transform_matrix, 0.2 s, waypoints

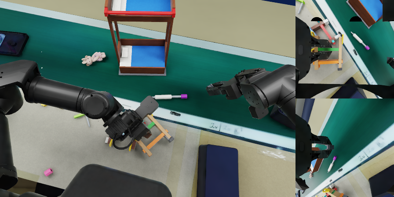R 557 -217 114, 33 36 -87, -75 67 0, 22. L 321 17 72, 21 -15 -97, -57 -82 1, 14. Camera 126 -43 881, 38 10 -92, 25 -97 0
right matrix: -0.582 -0.745 0.326 0.557 -0.652 0.667 0.360 -0.217 -0.486 -0.003 -0.874 0.114; gripper: 0.022
left matrix: 0.798 -0.566 0.208 0.321 -0.545 -0.825 -0.151 0.017 0.257 0.008 -0.966 0.072; gripper: 0.014

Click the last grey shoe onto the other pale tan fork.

right matrix: -0.596 -0.729 0.337 0.505 -0.632 0.685 0.362 -0.201 -0.495 0.003 -0.869 0.148; gripper: 0.000
left matrix: 0.799 -0.566 0.200 0.320 -0.544 -0.824 -0.157 0.016 0.254 0.017 -0.967 0.072; gripper: 0.000
